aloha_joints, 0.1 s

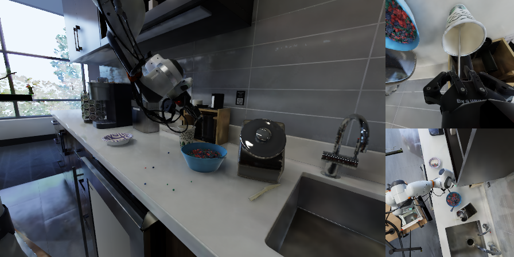R joints -21 13 13 -118 -66 157 84, 693 -109 299, 54 -39 -74, 59 81 1, 35. Camera -8 -443 433, 86 45 -23, 47 -88 3
[-0.359, 0.225, 0.230, -2.061, -1.156, 2.744, 1.470, 0.40]

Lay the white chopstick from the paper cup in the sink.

[-0.352, 0.225, 0.227, -2.060, -1.154, 2.734, 1.469, 0.36]
